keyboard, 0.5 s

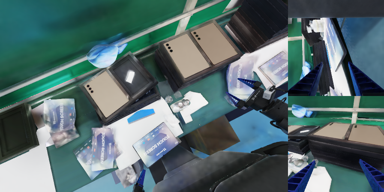R 469 623 191, -69 26 68, 70 0 71, 103. L 3 826 -279, 40 30 87, -13 95 -27, 60. Camera 866, 0 98 22, 100 0 0

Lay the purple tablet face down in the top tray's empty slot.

L> f23 i1 x10
